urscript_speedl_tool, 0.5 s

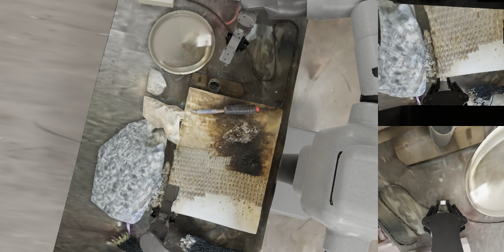R 177 1326 412, -8 98 -16, -89 0 45, 22. L -84 1277 -206, 6 98 17, 95 0 -31, 22. Camera 1312, 0 100 8, 100 0 0

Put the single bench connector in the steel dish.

speedl(in_tool([-0.001, 0.000, 0.001, 0.00, 0.00, 0.00]), a=5) # right
rq_move(238) # right
speedl(in_tool([0.000, 0.000, 0.000, 0.00, 0.00, 0.00]), a=5) # left
rq_move(199) # left
